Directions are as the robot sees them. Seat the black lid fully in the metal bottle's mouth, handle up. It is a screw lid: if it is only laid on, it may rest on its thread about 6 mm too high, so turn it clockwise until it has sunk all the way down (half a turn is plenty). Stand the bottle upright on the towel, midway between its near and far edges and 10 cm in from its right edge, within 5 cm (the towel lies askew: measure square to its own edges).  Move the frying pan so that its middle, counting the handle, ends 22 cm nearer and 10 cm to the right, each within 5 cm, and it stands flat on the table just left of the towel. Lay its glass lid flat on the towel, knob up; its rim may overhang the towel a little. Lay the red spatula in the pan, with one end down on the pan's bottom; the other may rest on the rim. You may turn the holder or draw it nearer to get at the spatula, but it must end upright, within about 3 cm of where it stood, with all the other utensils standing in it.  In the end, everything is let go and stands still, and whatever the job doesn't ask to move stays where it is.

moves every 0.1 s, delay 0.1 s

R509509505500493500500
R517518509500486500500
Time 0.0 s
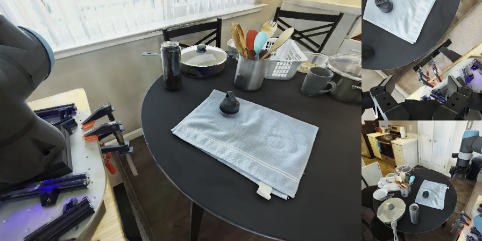C544 R477511350497600499481498402085

R532535518501473499493
R544549524501463499493
R554562531501454499488
R561570535501448499488
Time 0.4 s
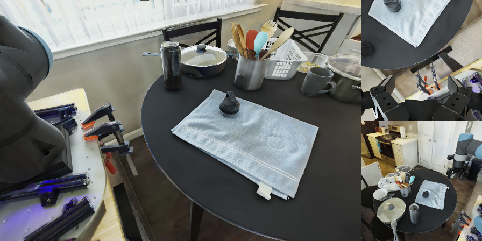C544 R484517354498600499499499400082

R565576538501444500488
R567579539501442500490
R568581539501441500489
R568581540501441500490
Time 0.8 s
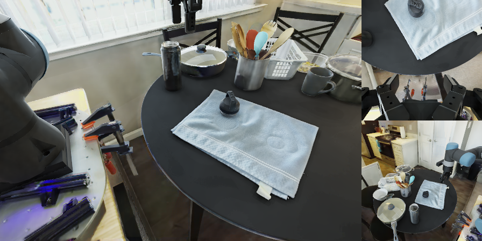C544 R500534362500600499543500410071

R569580540501441500488
R569580540501441500490
R570580540500441500488
R570580540500441500490
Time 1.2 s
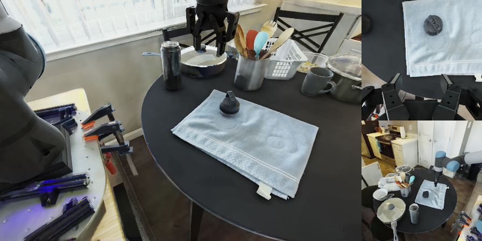C544 R517553372500600500581500441061

R565575537500444500490
R561570535500448500492
R549558528500458500493
R539547523500466500495
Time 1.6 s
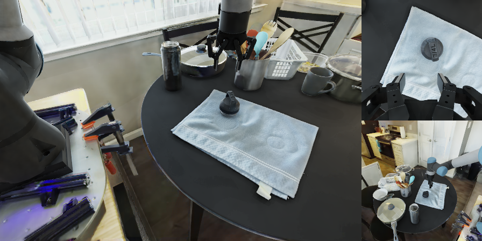C544 R534570381500600500599500484052

R525532516500478501500
R515520510500486501500
R507512506500493501500
R503507503500496500500
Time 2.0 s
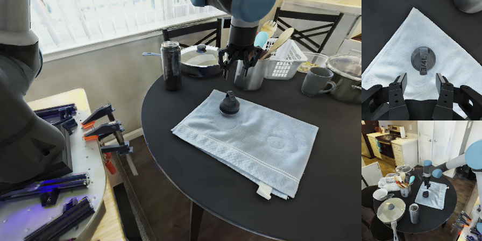C544 R541579385500600500600500506048

R500504501
R499503501
R499502500
R498502500
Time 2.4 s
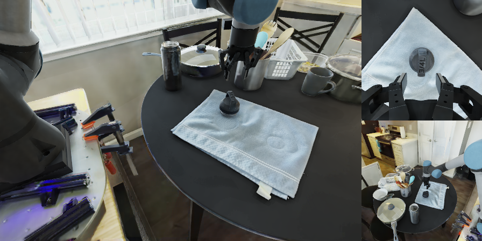C544 R542580385500600501600500509048

R498501500
R498501499
hold
hold
hold
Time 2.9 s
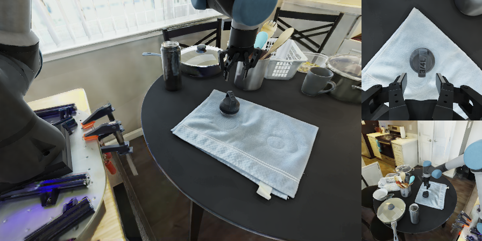C544 R542580386500600500600500509048

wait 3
R501510500500502500500
R502522500
R502538500500504500500
R503550500500505500500
R502553500500505500500
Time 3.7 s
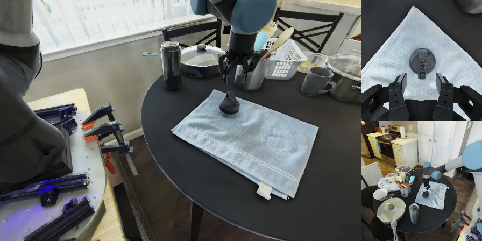C544 R542585386500600500600500507048

R502552500500504500500
R501544499
R500536499
R500526499
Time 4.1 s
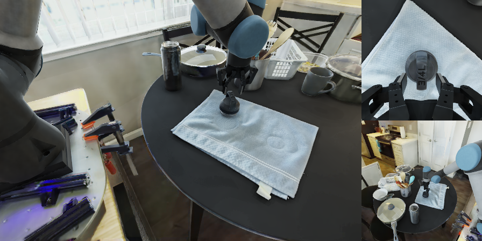C544 R542596386500600500600500504048

R500518499
R500512499
R500507499
R500505499500500501460
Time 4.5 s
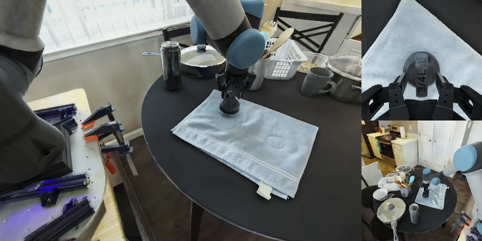C544 R542601386500600500600500504048

R500503500500500501460
R500502500500500501460
hold
R501487500500495500463
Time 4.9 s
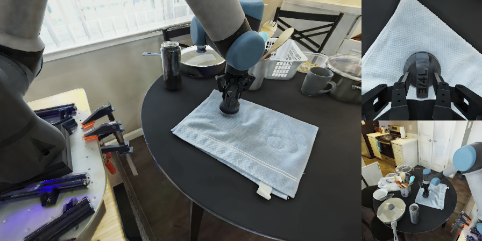C544 R542602385500600500600500503030

R501473500500491500477
R501449500500484499482
R502429500500478499482
R499411504500472499482
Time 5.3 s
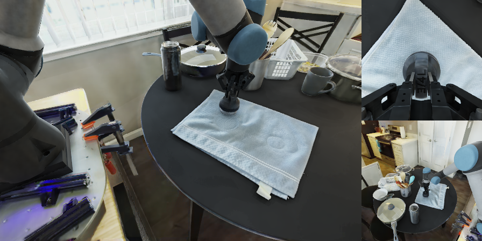C544 R542597385499600500599501510018

R497400508500467499490
R487401521500460499490
R478406534500454499490
R465421551500449499490
